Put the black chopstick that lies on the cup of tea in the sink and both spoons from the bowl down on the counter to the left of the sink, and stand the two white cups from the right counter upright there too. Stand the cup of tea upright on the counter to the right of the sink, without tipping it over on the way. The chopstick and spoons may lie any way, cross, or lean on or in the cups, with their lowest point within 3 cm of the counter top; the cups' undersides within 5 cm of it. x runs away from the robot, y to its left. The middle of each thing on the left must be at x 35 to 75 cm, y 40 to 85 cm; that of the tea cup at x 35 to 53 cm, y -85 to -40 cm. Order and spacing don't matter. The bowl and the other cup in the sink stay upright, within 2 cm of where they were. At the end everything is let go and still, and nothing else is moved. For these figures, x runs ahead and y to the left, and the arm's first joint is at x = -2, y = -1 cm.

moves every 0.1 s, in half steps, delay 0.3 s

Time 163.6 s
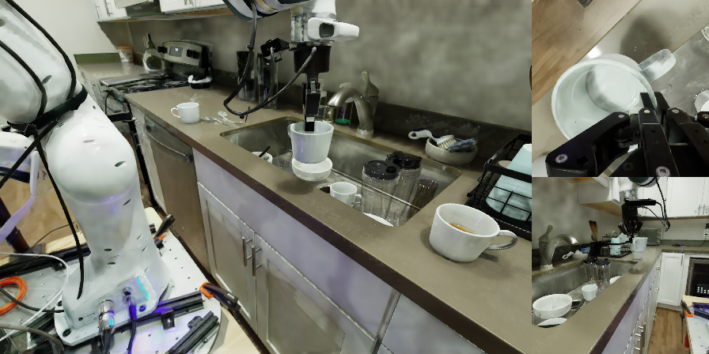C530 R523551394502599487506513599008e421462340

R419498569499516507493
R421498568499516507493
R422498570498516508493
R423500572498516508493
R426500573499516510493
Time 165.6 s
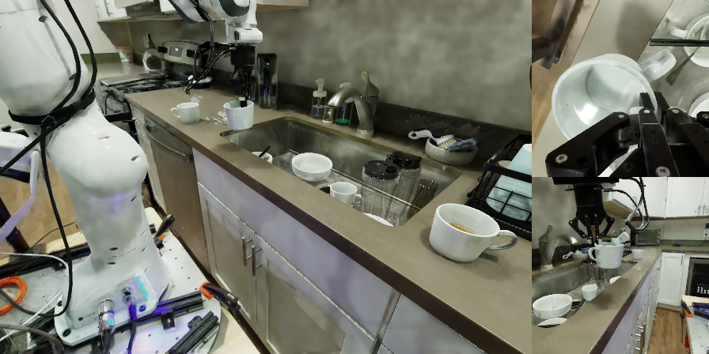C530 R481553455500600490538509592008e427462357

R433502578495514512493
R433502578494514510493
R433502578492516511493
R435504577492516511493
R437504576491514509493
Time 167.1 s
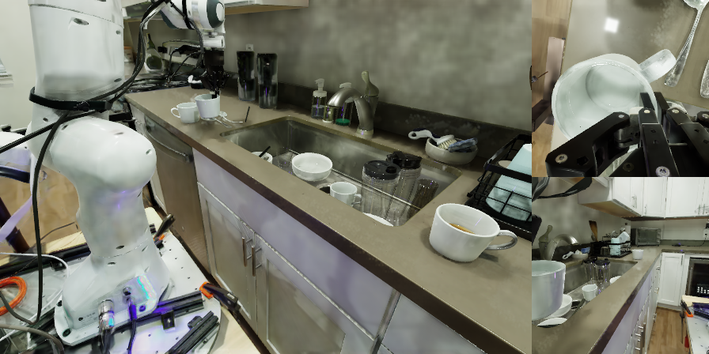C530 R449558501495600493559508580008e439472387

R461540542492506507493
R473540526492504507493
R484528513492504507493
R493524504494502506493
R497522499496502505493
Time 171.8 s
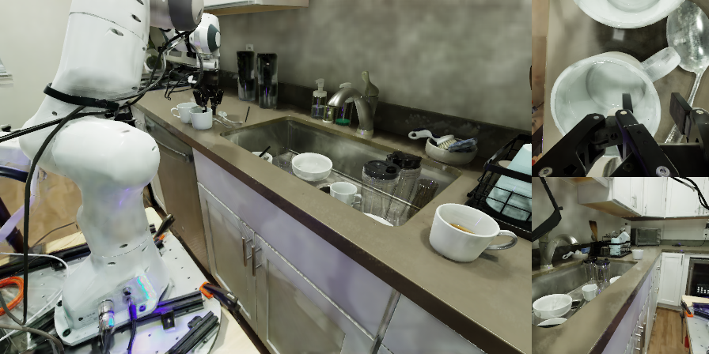C530 R439576513492599489563513577040e442484402

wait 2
R497484499
R497466499
R497446499
R497432495
R505418488
R510412485
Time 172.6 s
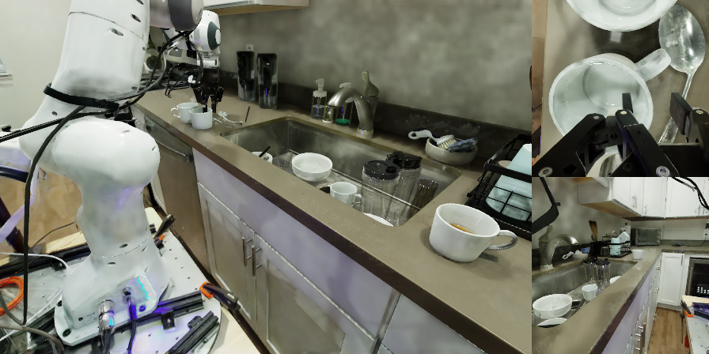C530 R440573515492599491563512577040e442483402

R522412481
R531416481
R531436481
R525456484
R515478485495500503500
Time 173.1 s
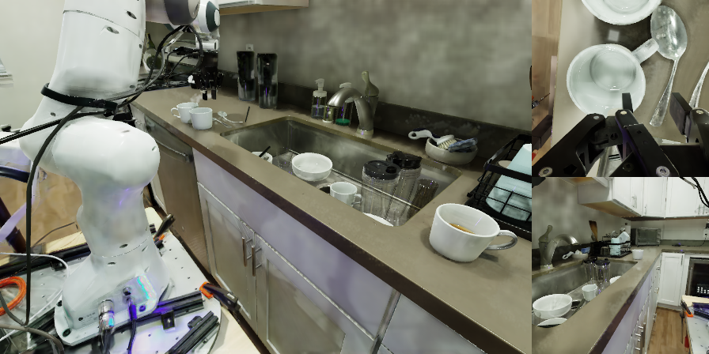C530 R442559514493599492563511577040e441481400

R507492487494500501500
R503498489494500501500
R503498489494500501500
R501498490
R501498490
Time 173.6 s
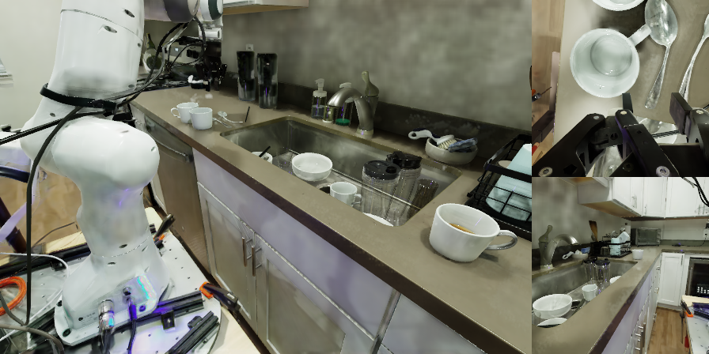C530 R445552513493599492563511577040e441480399

R502498495
hold
hold
R497504504
R497504504
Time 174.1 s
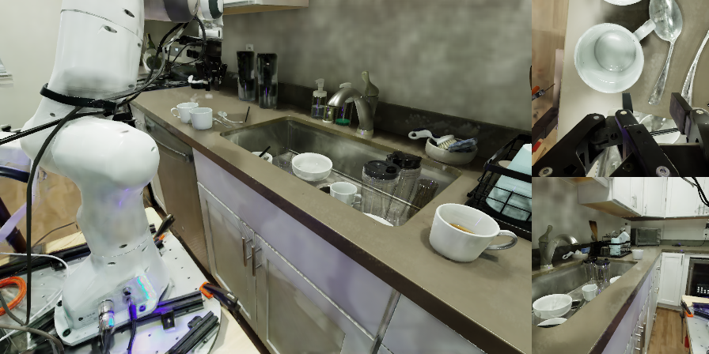C530 R446551512492599490563512577040e441480399

R499504503
hold
hold
hold
hold
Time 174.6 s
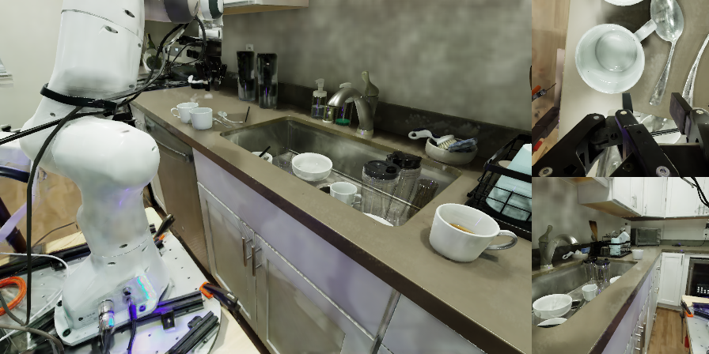C530 R445552512492599490562513577040e441481399

hold
hold
hold
hold
hold
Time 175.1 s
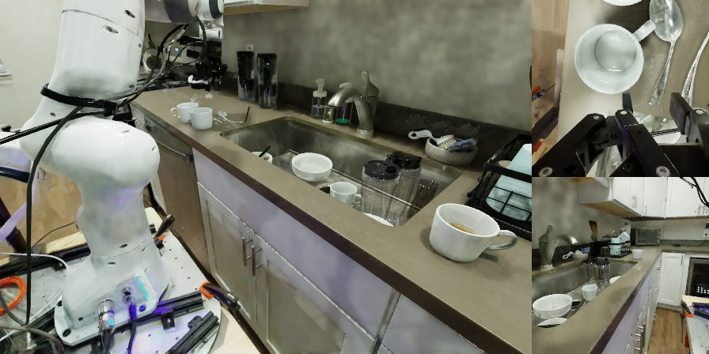C530 R445552512492599490563513577040e441481400

hold
hold
hold
hold
hold
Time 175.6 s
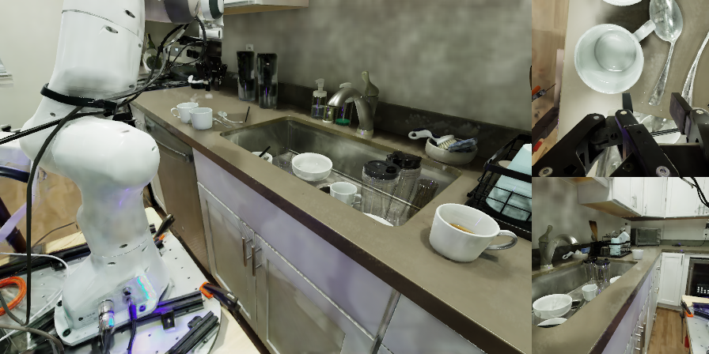C530 R445552512492599490563513577040e441481400

hold
hold
hold
hold
hold
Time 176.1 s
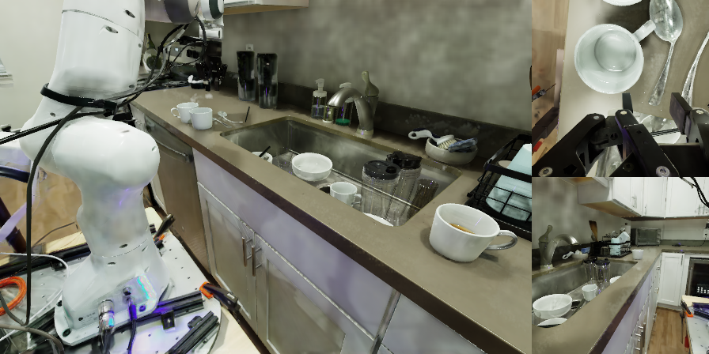C530 R445552512492599490563513577040e441481400

done
